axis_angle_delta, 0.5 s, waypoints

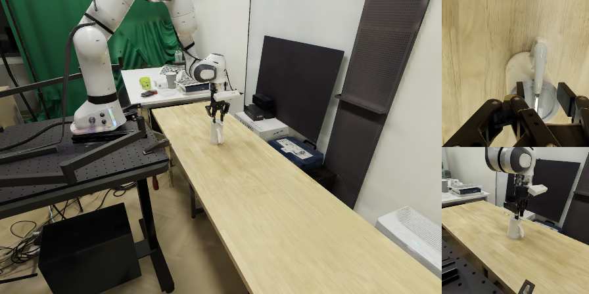R 538 -19 145, 0 0 -100, -100 0 0, 40. Camera -55 -1130 685, 42 76 -49, 88 -48 0

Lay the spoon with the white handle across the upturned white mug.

position: 0.1 0.0 8.8; rotation: -0.24 -0.01 -0.97 1.0; gripper: 8.0
